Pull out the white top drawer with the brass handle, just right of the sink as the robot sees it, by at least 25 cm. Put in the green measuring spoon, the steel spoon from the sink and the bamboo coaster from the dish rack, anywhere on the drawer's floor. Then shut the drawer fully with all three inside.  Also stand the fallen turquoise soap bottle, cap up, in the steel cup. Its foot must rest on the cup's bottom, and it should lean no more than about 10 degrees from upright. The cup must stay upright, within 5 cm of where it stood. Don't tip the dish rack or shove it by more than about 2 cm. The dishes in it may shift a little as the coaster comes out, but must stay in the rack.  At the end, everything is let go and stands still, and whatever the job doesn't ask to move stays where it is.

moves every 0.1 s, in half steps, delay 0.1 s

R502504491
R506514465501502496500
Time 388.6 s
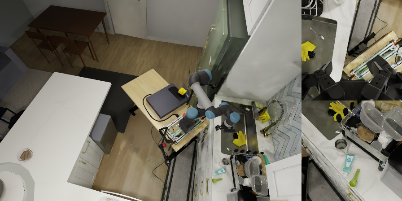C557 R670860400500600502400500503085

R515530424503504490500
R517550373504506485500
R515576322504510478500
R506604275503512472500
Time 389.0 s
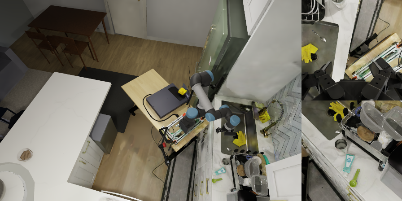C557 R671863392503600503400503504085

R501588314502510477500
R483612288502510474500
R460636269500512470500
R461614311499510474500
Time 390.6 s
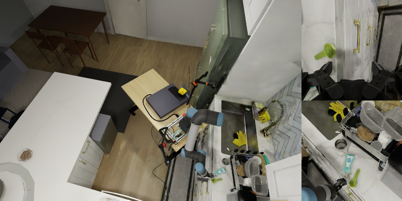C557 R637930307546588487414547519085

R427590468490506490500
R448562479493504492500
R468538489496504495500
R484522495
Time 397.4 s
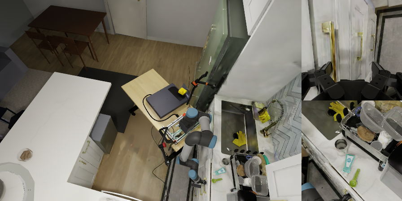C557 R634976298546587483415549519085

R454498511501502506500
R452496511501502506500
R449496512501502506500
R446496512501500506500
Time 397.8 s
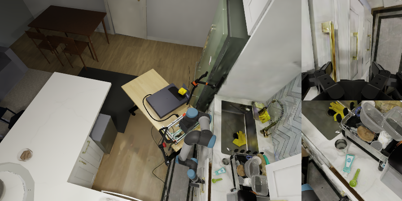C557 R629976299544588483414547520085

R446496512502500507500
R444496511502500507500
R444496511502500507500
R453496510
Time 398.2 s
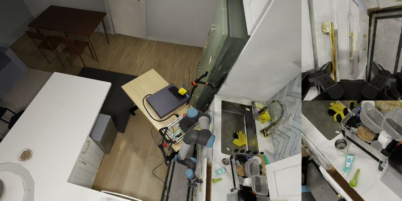C557 R623976300542589484413544520085

R453496510
R453498510
R452498511
R449498512
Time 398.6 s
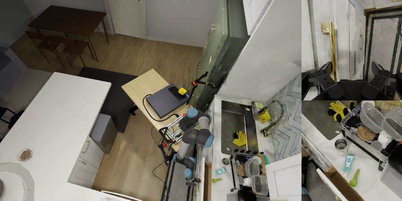C557 R618975301541590484412543520085

R446498512
R446496512
R446496512
R446496512
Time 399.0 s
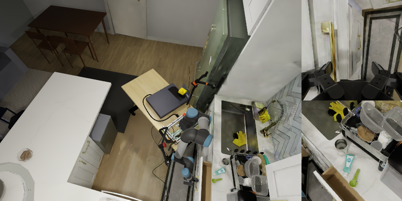C557 R613975303540590484412543520085

R454498511
R449454515500502503500
R444410518
R452366521503500512500
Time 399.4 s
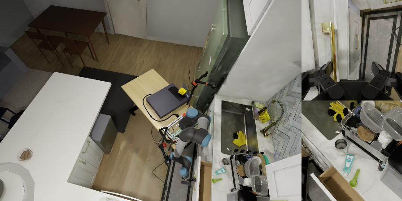C557 R607974304540590484412543520085

R461336526507500520500
R493322522512498531500
R504360518510498527500
R532360514513498532500
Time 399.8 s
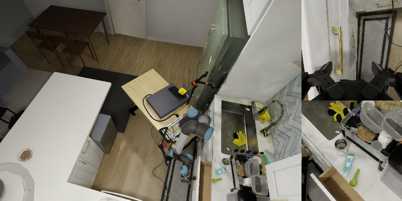C557 R603957306533593486409536521085

R560370510514498535500
R585368506517498540500
R609370501518498546500
R624372498520500550500
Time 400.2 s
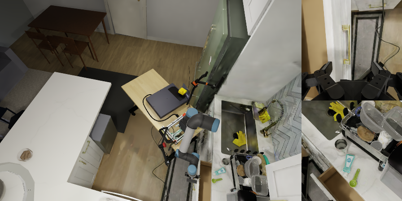C557 R609941308519598493405521522085

R600402497515500541500
R570430497510500527500
R540458497505500516500
R520476497501500508500
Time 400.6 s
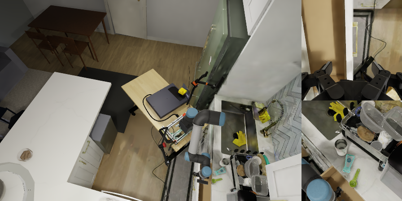C557 R621929308503600500403502523085

R510486497
R505490496
R502494497
R501496498
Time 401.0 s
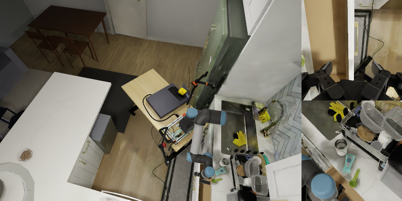C557 R623927307500600500403500523085

hold
hold
hold
hold
R497514500501500498460
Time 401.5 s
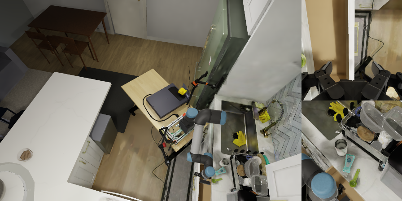C557 R623927307500600500403500523085

R497526500501500498460
R497538500500500500460
R499548502
R499552502500500500462
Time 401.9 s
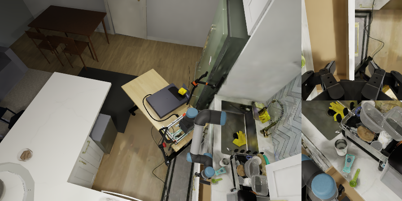C557 R623929307500600500403500523056

R500556503501500498477
R500556503501500498489
R499556504501500498489
R499558504
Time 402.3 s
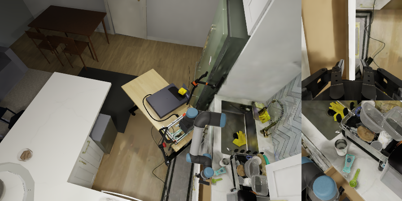C557 R623934306500600499403500523034

R499558504
R499558504
R499558504
R499558504
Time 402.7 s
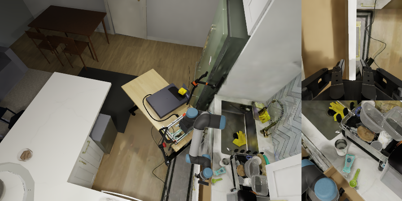C557 R623940306500600499403501522034

R499558504
R499558504
R501558506
R488546509
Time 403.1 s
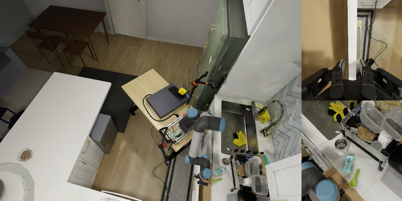C557 R623946306501600499403501522034

R476534512
R465522514
R456516515
R454512515
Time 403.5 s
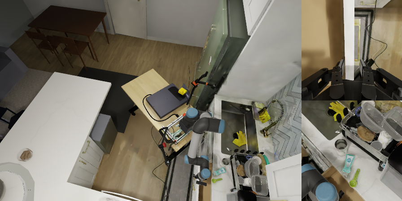C557 R621949307501600499403501522034

R450510517
R450508517
R451506516
R451504516
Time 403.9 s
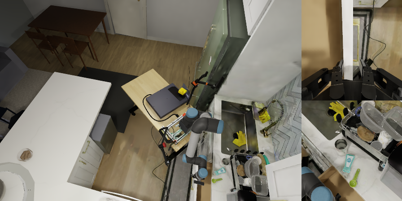C557 R616950308501600499403501522034

R451504516
R448504516
R448504516
R448504516
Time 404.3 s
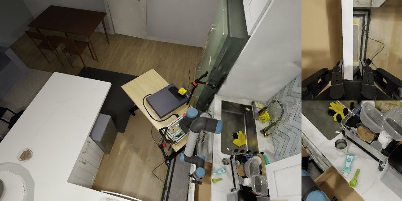C557 R610950309501600500403501522034

R448504516
R448504516
R451504516
R451504516
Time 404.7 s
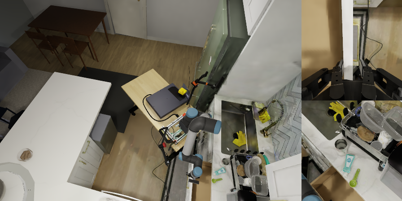C557 R605950310501600500403501522034

R451504516
R448502516
R448502516
R448502516
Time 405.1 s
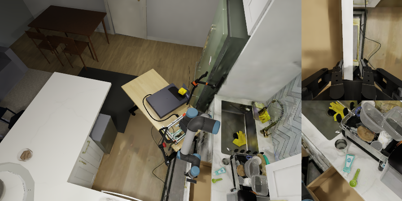C557 R599950312501600500403501522034

R448502516
R448502516
R451504516
R464500511
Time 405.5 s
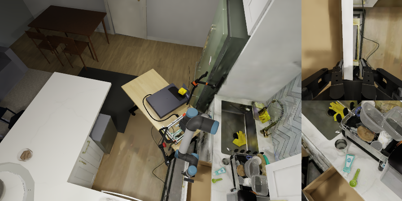C557 R593950313501600500403501522034

R478496509
R494454505
R503414502
R505418504
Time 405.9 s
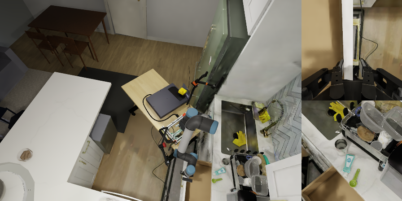C557 R590949314501600500403501522034

R503436502
R503460502
R502480501
R502490501
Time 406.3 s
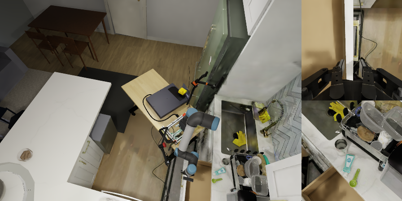C557 R591940314501600500403501523034

R500496500
hold
hold
hold
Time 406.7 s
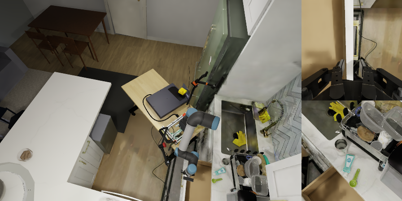C557 R591939314501600500403501523034

hold
R515492496500506500500
R531482495500512500500
R564458491500528500500
R594436485500542500500
R617418480500554500500
R633406479500560500500
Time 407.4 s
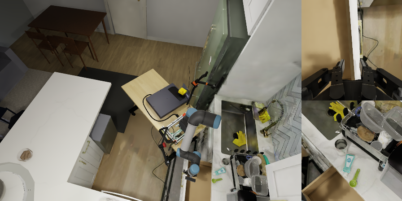C557 R597935313501600500405501532034

R641400478500564500500
R647398477500566500500
R650396477502568501500
R615420483500552500500
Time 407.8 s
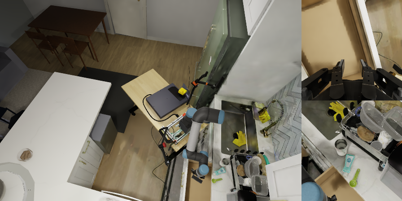C557 R616922310500600500419500559034

R615420483500552500500
R618418483500552500500
R627410480500558500500
R638404478500562500500
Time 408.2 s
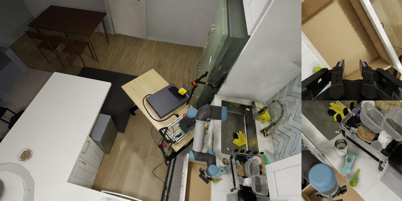C557 R628913308500600500432500573034

R644398477500566500500
R647398477500566500500
R647398477500566500500
R626412482500558500500
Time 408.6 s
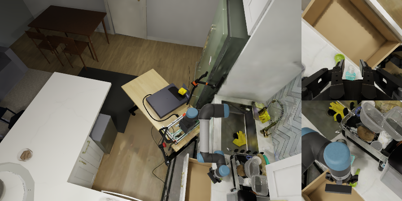C557 R645902305500600500454500589034

R605428483502548501500
R570452490502532501500
R544474495502520501500
R522488497500510500500
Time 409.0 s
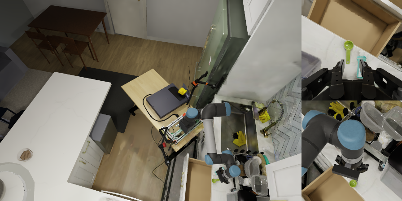C557 R659892303500600500473500596034

R511498498
R506502499
R503504500
hold
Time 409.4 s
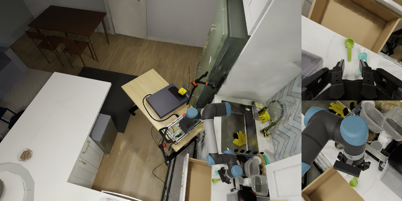C557 R661890303500600500477500597034

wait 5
R501522496
R504580488
R507654480
R510718483500502500500
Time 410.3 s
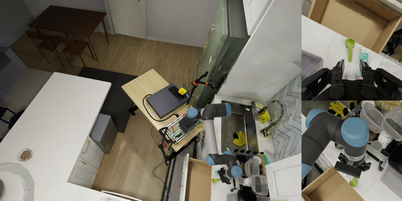C557 R661894302500600500477500597034

R510746490
R508718499
R506658505
R504598508
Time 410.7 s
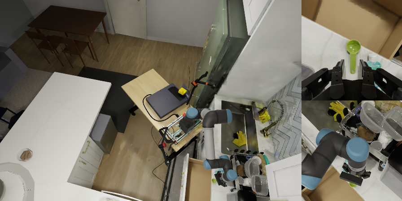C557 R662923299500600499477501597034

R502554507
R501526506
R502514504
R502506504
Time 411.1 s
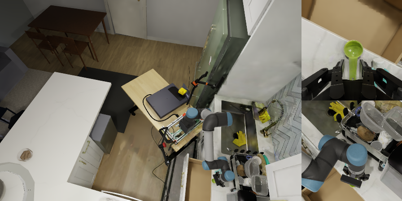C557 R662929300500600499477501597034

R500504503
hold
hold
hold
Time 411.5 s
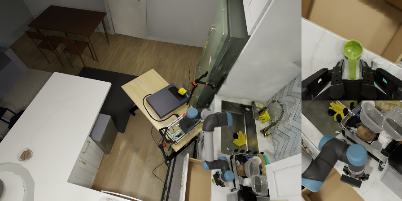C557 R663930300500600500477500597034

hold
R500498500500500500466
R500498500500500500466
R500498500500500500466
hold
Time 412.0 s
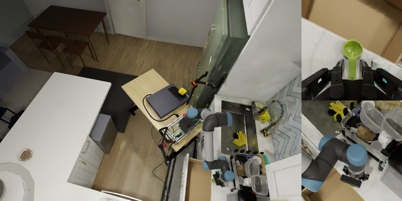C557 R663930300500600500477500597027

R500498500500500500479
R500498500500500500482
R500498500500500500482
R500498500500500500482
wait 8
R498492499
R498486499
R496460499
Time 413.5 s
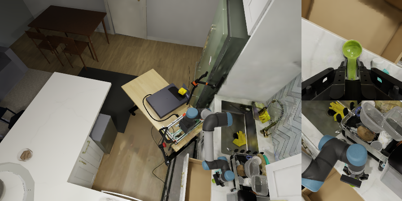C557 R663929300500600500477500597018

R493434500500498500490
R484422498500486500490
R474418498500476500490
R466432495500462500490
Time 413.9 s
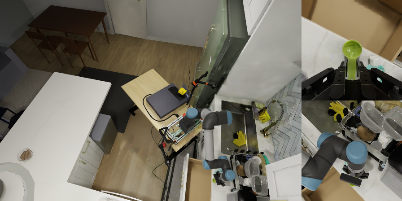C557 R662923300500600500476500597018

R462446494500450500490
R458456493500442500490
R456464492500438500490
R456468492500436500490
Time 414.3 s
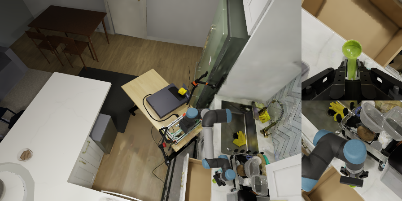C557 R658916300500600500458500591018

R456470492500436500490
R456470492500436500490
R456470492500436500490
R456470492500436500490
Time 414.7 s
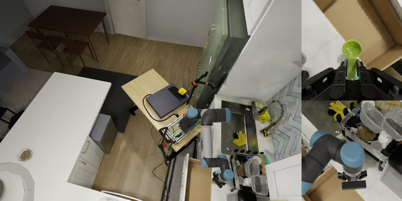C557 R653912299500600500435500576018

R456470492500436500490
R454470491500436500490
R454470491500436500490
R456470492500436500490
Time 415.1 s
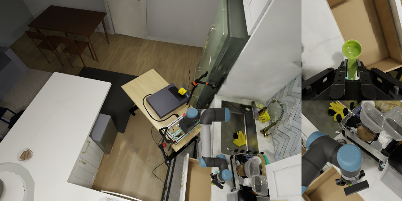C557 R649909299500600500417500556018

R456470492500436500490
R462476494500446500490
R468480493500456500490
R476486495500470500490
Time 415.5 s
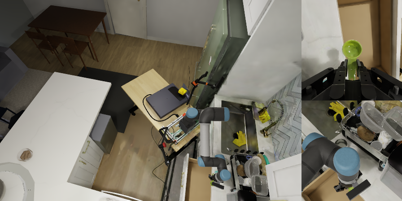C557 R643905298500600500405500530018

R484490495500482500490
R490494497500490500490
R492496497
R494498498
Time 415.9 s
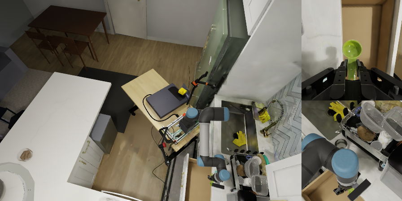C557 R642904298500600500403500523018

R495498496
R497498498
hold
hold
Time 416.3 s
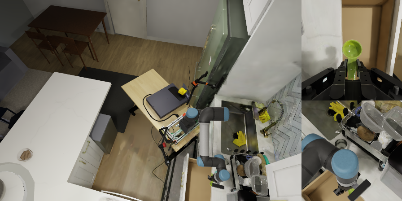C557 R642904297500600500403500522018

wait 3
R492520491
R471574466
R437650433
R402736407
R412710420
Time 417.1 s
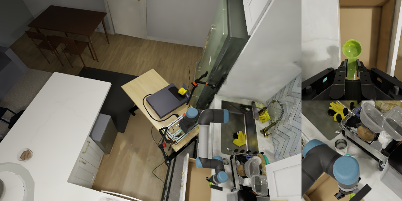C557 R637914292500600500403500523018

R390764423
R417702448
R399748455
R423690473
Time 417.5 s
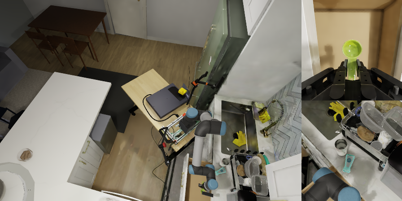C557 R625942283500600500403500523018

R412726482
R412730494
R422706501
R442652504
